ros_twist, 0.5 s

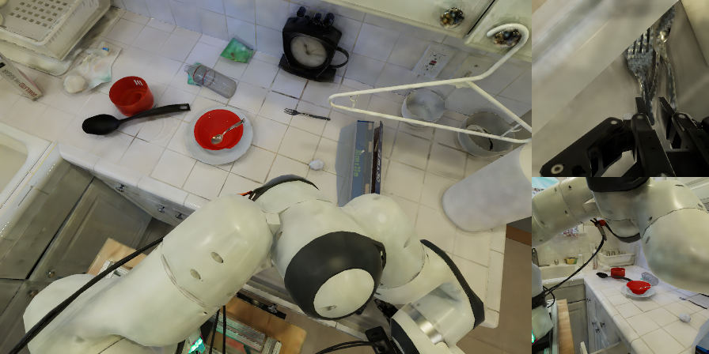R 276 -491 -116, 32 23 -92, 54 76 37, 17. Camera 166 -173 811, 35 15 -93, 40 -92 0

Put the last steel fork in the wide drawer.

twist: {linear: {x: -0.027, y: 0.055, z: 0.265}, angular: {x: -0.24, y: 0.69, z: -0.15}}
gripper: {position: 0.017}
